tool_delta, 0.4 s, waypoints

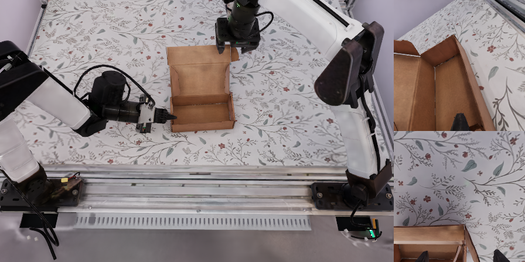R 104 588 539, -5 99 16, 100 4 6, 59. L -57 686 383, 93 36 7, -12 47 -87, 0. Camera 750, 2 90 45, 100 -2 0

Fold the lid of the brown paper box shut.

R494507511492498499501 L498504500499498499500
